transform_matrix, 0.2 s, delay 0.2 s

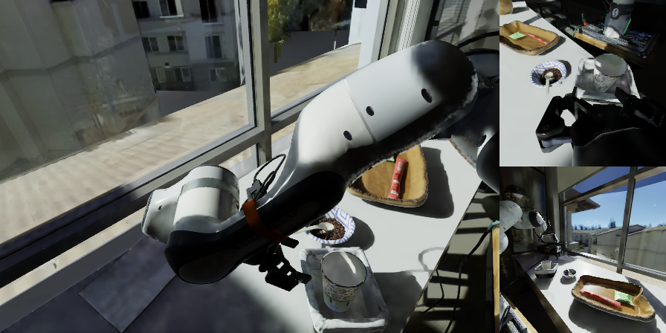R 485 191 119, -61 -53 -59, -66 75 1, 88. Camera 333 566 645, 48 -67 -56, -83 -55 -7
matrix: -0.435 -0.661 -0.611 0.485 -0.395 0.750 -0.530 0.191 0.809 0.010 -0.587 0.119; gripper: 0.088

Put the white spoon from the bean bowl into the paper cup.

matrix: -0.413 -0.798 -0.439 0.543 -0.558 0.602 -0.571 0.135 0.720 0.009 -0.694 0.107
